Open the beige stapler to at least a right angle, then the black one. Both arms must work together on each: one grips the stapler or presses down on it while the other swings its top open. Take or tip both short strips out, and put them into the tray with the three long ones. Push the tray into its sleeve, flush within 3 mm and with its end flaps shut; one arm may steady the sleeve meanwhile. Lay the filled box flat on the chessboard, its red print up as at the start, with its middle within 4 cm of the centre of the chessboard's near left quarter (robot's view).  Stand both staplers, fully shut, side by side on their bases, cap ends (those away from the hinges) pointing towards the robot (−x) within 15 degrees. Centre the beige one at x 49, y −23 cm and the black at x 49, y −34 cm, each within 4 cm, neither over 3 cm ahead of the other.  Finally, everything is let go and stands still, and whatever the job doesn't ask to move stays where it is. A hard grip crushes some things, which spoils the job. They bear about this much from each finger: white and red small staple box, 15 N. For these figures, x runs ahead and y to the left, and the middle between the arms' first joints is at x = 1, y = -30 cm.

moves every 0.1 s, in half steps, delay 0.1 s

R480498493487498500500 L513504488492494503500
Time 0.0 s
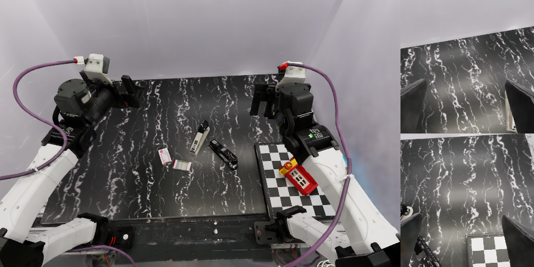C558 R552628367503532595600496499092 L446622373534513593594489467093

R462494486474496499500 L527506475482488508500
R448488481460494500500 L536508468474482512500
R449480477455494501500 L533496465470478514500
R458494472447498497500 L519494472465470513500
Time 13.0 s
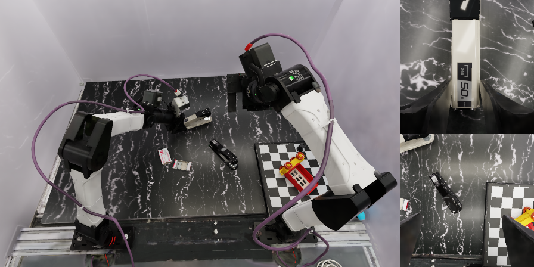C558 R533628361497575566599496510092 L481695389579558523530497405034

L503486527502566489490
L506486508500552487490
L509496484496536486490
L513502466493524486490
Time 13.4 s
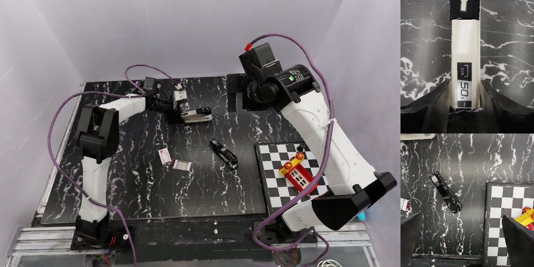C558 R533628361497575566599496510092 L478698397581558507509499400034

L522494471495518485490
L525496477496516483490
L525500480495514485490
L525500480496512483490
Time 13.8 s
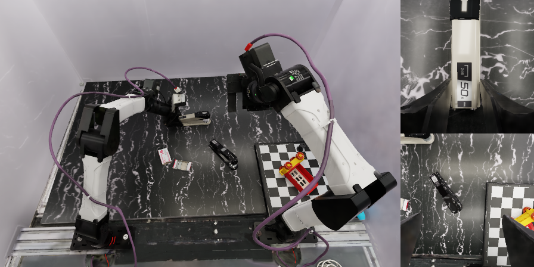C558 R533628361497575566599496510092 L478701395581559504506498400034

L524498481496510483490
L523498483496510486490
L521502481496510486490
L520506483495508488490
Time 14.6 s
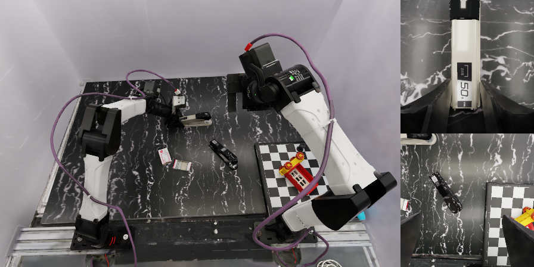C558 R533628361497575566599496510092 L479702396583556503504500400034

L515504479491506492490
L515504479492506493490
L513502479492506493490
L510500482494506495490
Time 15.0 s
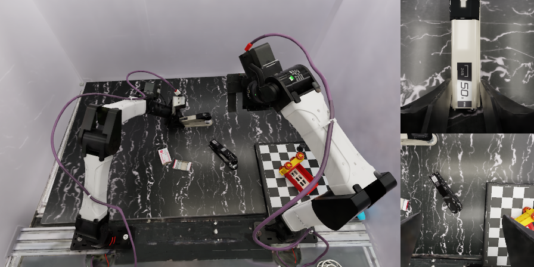C558 R533628361497575566599496510092 L480703395584554502503499400034

L509500487493504496490
L508500488494504498490
L506500490
L504500493
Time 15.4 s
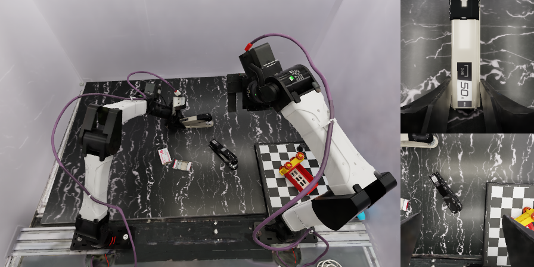C558 R533628361497575566599496510092 L481703394585553500501498400034

hold
hold
hold
L497500503
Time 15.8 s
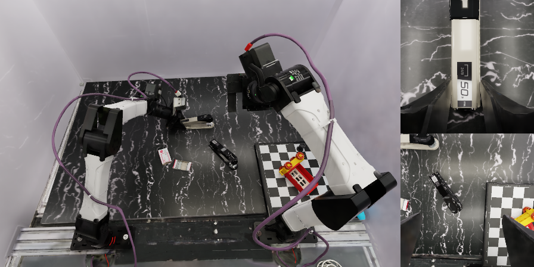C558 R533628361497575566599496510092 L481703393585552498500496400034

L498500506
L498500506
L498500506
L498500506
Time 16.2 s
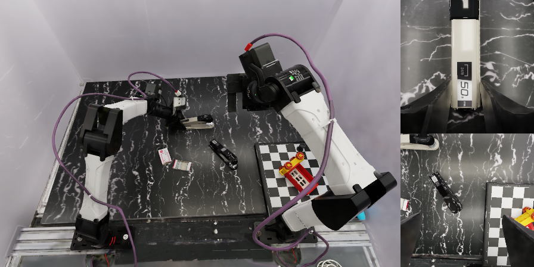C558 R533628361497575566599496510092 L481703393585552498500495400034

L498500506
L498500506
L499500504503498500527
L499500504503498500527
L499500504503498500526
L497500503
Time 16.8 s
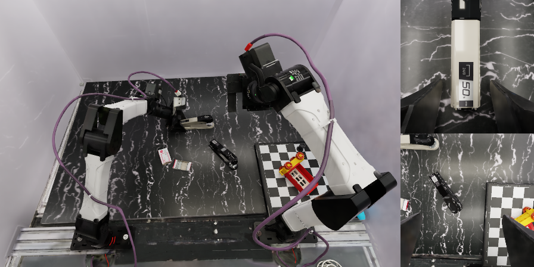C558 R533628361497575566599496510092 L481703393585552498500496400060

hold
hold
L496502499
R488512516504490501500 L497488497
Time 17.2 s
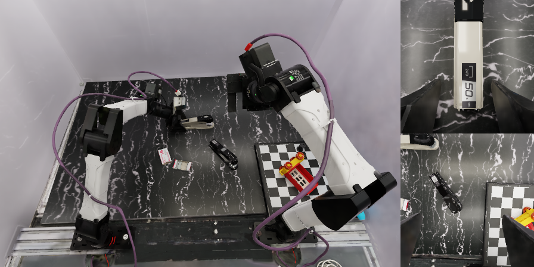C558 R533628361497575566599496510092 L482703393585552499501497400060

R477522536507478501500 L496470499
R469538545510464503500 L497440500
R465542549513452503500 L497412500
R472528539513460503500 L497408500
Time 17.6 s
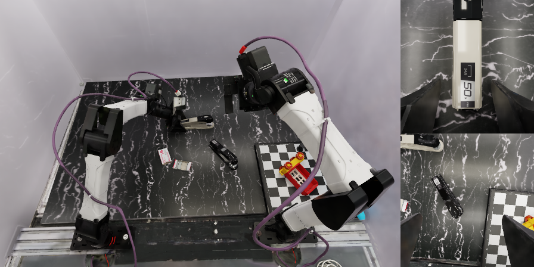C558 R530634365490575565598495521092 L481702392585552498501494400060

R470518538518454507495 L486392504505500491500
R467514538522448511495 L474384506508498478500
R469526539522442511492 L458398503509498465506
R468532541522438511495 L446416501507500456506
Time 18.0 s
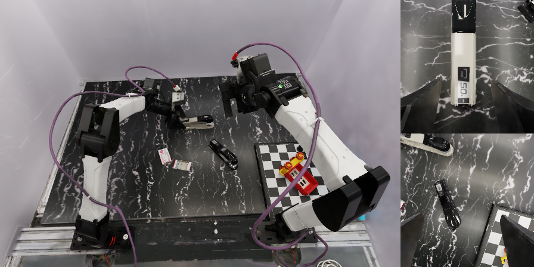C558 R528641369476572565592496538087 L480693392588548498501494400061

R459530541524436512493 L459440502507500464505
R455528540525434514500 L485452503508504475500
R456532539524432515494 L504452501510506485500
R456538539521432515500 L515454497509506489500
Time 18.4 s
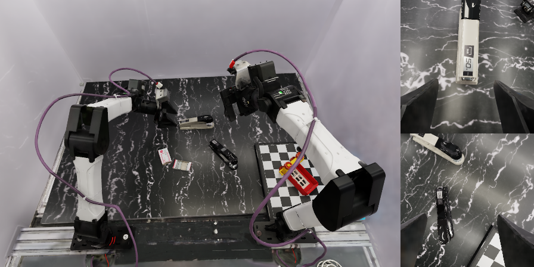C558 R524647373456566561580497560080 L472691393593537501503494400066

R457546537520432517494 L513458498508506491500
R457546534518430518500 L510460498508504494500
R455546530518430518494 L508464497507504495500
R457544529517430520500 L504468498505502497500
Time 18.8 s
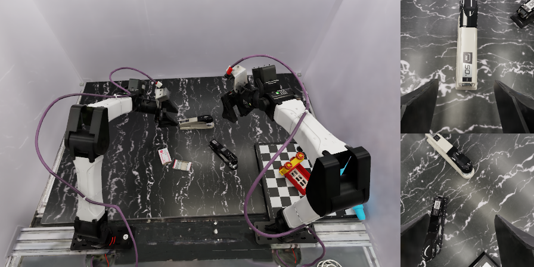C558 R521656378438560550561498579074 L474688393594534500502495400066

R458546524516430522494 L503480500
R459542523517430523500 L499494502
R461536527518432526500 L497506500
R461526530519432527500 L497510500
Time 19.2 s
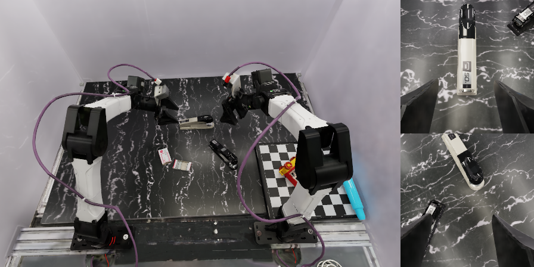C558 R518668381423555531537501593068 L474685393594533500501498400066

R460526529518434528500 L499510502
R465528520512438526500 L499508502
R470526504506448524500 L499508502
R478520495501458520500 L499508502
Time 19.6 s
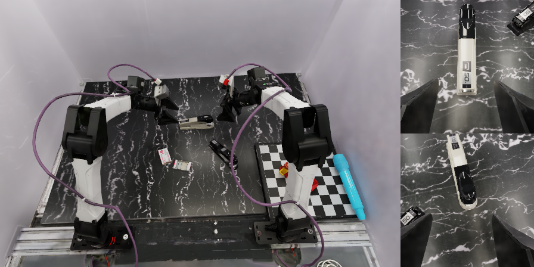C558 R514676389413548513512496599068 L474685393594533500501498400066

R482512487500468518500 L499508502
R485506490498474517500 L499508502
R488504490496480517500 L499508502
R488502490494484516500 L499508502
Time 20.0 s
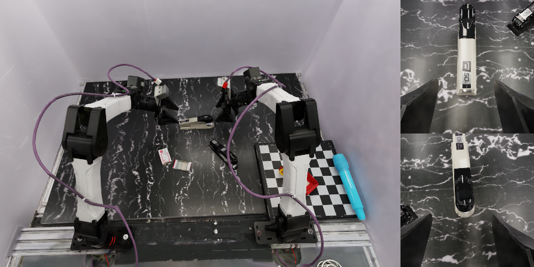C558 R513680390411545504501494600068 L474685393594533500501498400066

R489502488493486515500 L499508502
R491500489493486515500 L499508502
R489498491493486515500 L499508502
R489498488493488515500 L499508502
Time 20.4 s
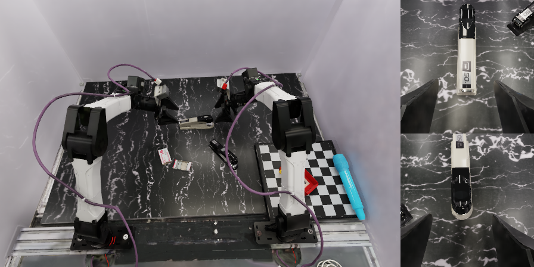C558 R512682392410544500497494600068 L474685393594533500501498400066

R492494482493490515500 L499508502
R493490481491492513500 L499508502
R493484483494492513500 L499506502
R493484483492494512500 L499506502
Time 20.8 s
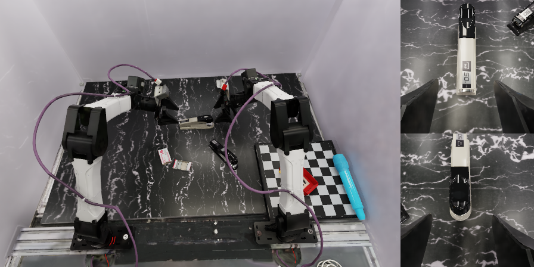C558 R512683392410544499495494600068 L474685393594533500501497400066

R493486483491494513500
R494486482491494513500
R495488485492494512500
R496490489495496509500
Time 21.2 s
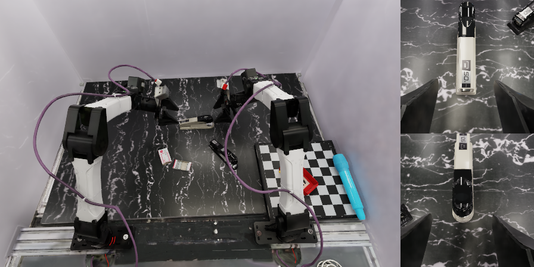C558 R511683390409541496494496600068 L474686393594533500501497400066

R500492494498498506500
R501496498
hold
hold
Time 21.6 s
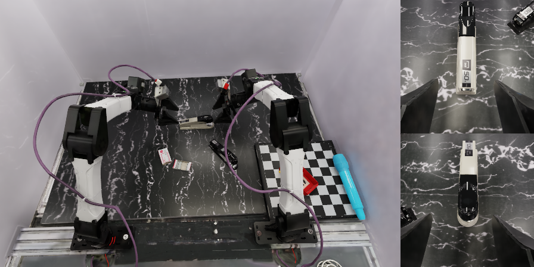C558 R511681389408538494493497600068 L474686393594533500501497400066

hold
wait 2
R486526507
R474546509
R474550509
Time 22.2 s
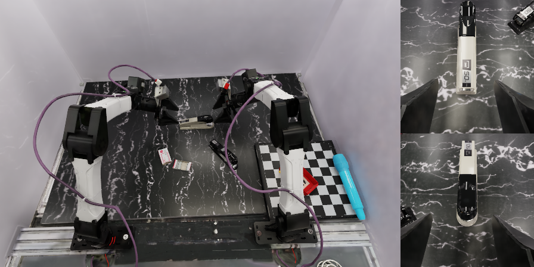C558 R511682391408538495493495600068 L474686393594533500501497400066

R473562503
R473562495
R474558496
R480548496
